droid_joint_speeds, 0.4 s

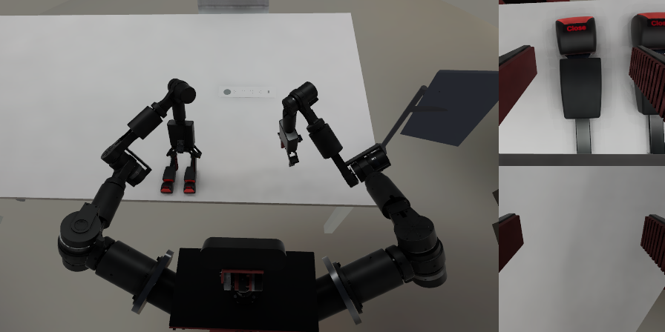R joints -34 82 81 -79 27 124 111, 497 -142 118, 5 -7 -100, -94 -34 -2, 84. L joints 17 74 -54 -51 -76 121 131, 435 284 101, -45 2 -89, 5 100 0, 71. Camera -140 -22 1248, 46 3 -89, 3 -100 -2

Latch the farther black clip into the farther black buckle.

[0.00, 0.00, 0.00, 0.00, 0.00, 0.00, 0.00, 0.00, -0.02, 0.01, 0.01, 0.00, 0.01, 0.01, -0.02, 0.16]
